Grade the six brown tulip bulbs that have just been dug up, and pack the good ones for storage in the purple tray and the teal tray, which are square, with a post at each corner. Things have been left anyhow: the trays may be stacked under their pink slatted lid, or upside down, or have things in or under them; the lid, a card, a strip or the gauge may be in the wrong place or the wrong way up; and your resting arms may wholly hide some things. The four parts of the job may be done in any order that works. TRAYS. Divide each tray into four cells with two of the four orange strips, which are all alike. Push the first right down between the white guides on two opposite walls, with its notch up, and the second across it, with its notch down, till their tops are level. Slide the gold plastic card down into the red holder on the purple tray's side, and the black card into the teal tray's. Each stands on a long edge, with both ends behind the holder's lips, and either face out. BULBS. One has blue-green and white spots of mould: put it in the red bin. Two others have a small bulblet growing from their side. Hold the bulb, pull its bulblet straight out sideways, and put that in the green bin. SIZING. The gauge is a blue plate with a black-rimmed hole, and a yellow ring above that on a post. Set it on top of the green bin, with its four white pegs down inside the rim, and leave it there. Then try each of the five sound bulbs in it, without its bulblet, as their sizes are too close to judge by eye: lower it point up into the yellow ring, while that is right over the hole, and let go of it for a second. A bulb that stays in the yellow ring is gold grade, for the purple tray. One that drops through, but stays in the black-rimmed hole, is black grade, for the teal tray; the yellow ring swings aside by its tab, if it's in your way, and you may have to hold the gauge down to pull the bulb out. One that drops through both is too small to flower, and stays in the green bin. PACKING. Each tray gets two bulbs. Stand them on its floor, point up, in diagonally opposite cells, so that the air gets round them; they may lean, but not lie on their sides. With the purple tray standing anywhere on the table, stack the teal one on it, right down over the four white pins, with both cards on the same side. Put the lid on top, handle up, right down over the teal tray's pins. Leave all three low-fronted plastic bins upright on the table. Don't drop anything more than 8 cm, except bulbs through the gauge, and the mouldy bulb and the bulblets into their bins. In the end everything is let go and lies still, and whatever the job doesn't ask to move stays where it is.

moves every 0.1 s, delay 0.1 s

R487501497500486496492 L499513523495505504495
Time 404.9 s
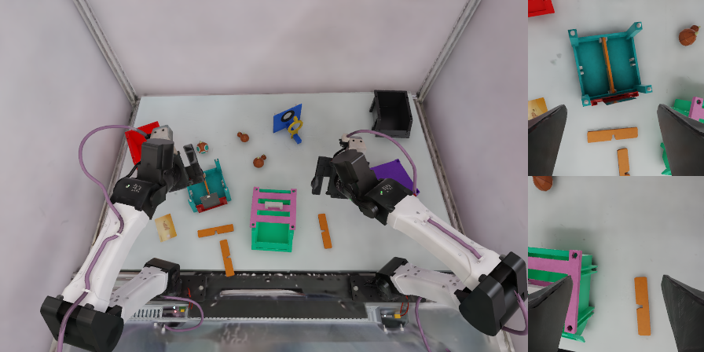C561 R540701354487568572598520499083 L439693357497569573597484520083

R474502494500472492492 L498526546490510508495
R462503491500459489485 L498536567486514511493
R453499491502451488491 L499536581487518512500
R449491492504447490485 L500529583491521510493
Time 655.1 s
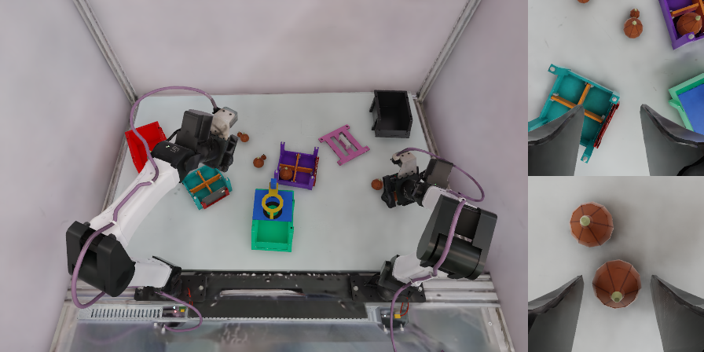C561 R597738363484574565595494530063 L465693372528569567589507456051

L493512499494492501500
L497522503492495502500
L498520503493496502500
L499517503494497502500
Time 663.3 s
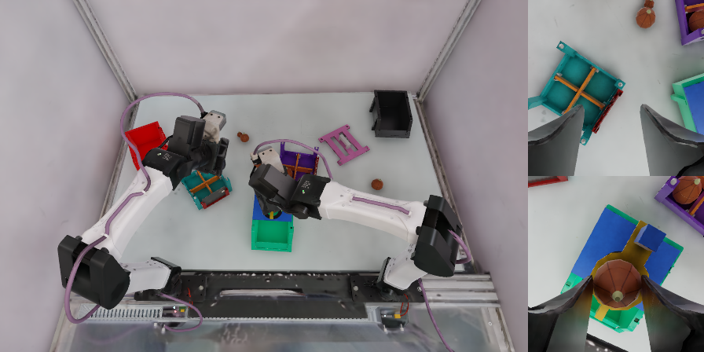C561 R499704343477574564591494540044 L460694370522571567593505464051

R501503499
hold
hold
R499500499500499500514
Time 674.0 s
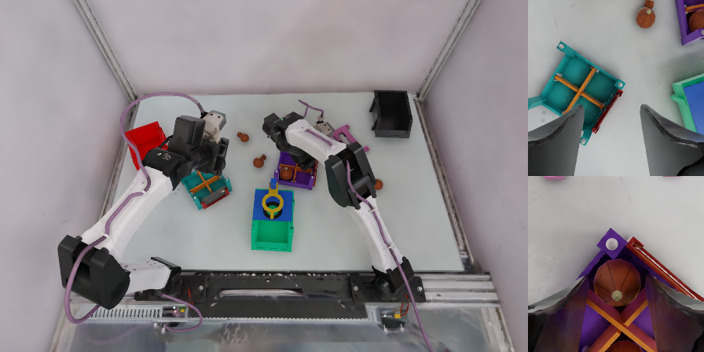C561 R533736397560575526546495411053 L460694370522571567593505464051

R499498499
hold
hold
R499498499
R499498499
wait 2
R500489500
R501479501
R502469501
R502460501
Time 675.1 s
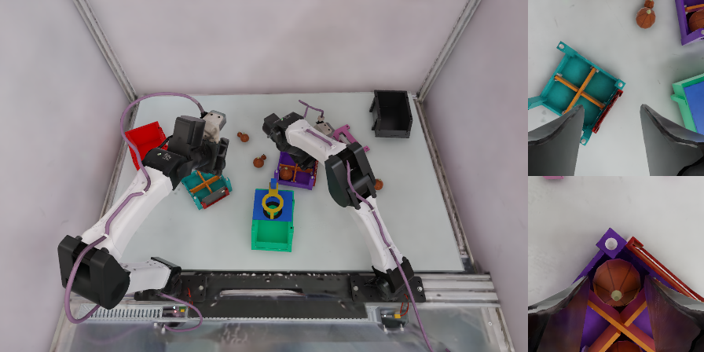C561 R533736396560576526546494411051 L460694370522571567593505464051

R503457502
R505458501
R491451506504487498500
R477444512507474496500
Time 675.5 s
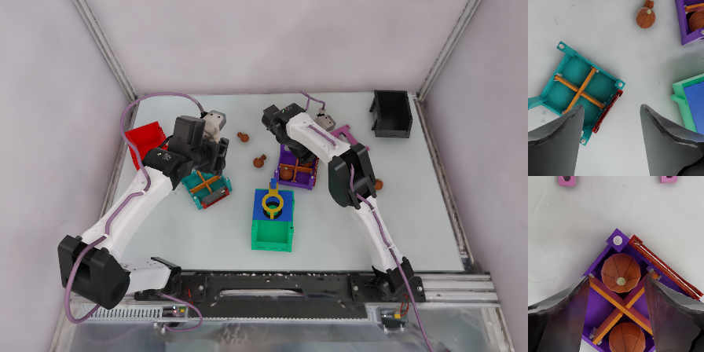C561 R533728397559576526546495411051 L460694370522571567593505464051

R462442518510462495500
R451440525515455496500
R445449529518451495500
R446460532519451495500
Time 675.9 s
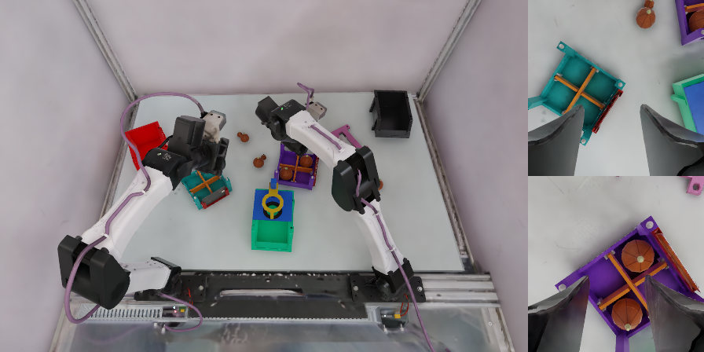C561 R523717399548575545571498429051 L460694370522571567593505464051

R445472537520451495500
R441479539521450497500
R443483535519456499500
R445481531518461501500
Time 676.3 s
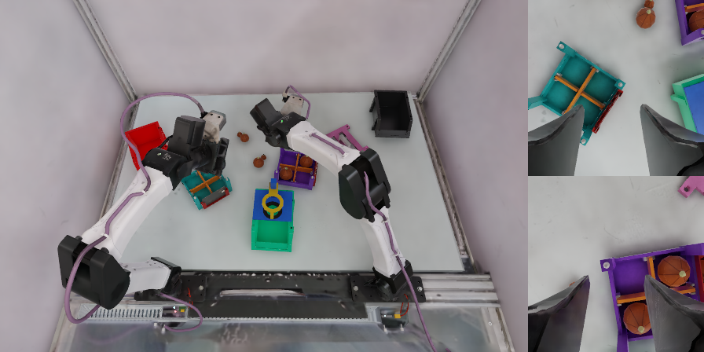C561 R511716404526568568594498466051 L460694370522571567593505464051

R449477528518466503500
R452479524517469503500
R448492524517464502500
R441503526518458502500
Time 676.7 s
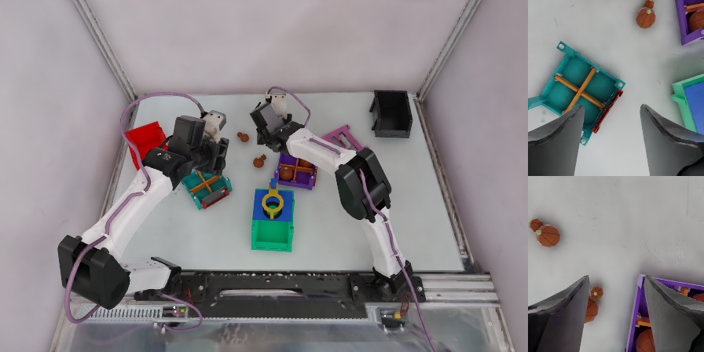C561 R500718409503562578600499497051 L460694370522571567593505464051

R435521528519454502500
R434540529519452501500
R451536521515464500500
R469519515512476500500
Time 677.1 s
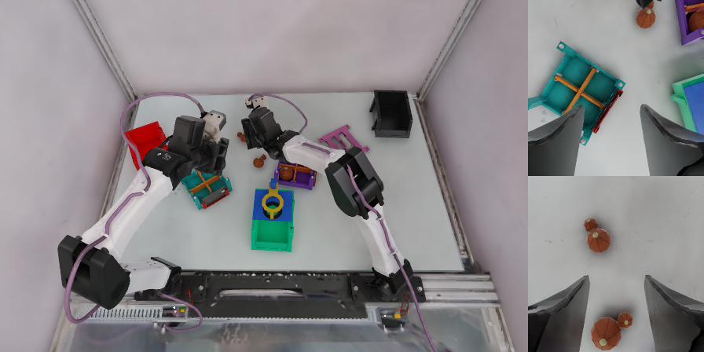C561 R486723412474554580595499531051 L460694370522571567593505464051

R482492513511487503500
R485475515512493505500
R487476514510496505500
R490479513509497505500
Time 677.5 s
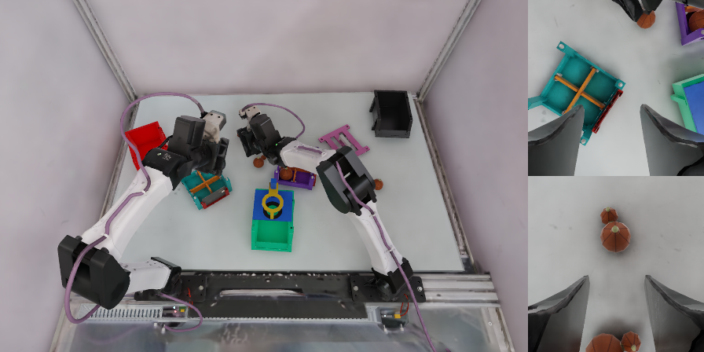C561 R481733412462554575588496548051 L460694370522571567593505464051

R492481512508498505500
R493484510506499504500
R495488507504500503500
R497493504
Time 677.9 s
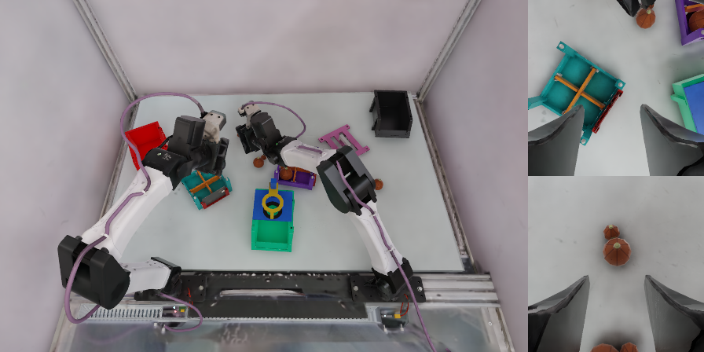C561 R479729415458548577587496550051 L460694370522571567593505464051

R499499501
R500503499
R501504498
R501504498
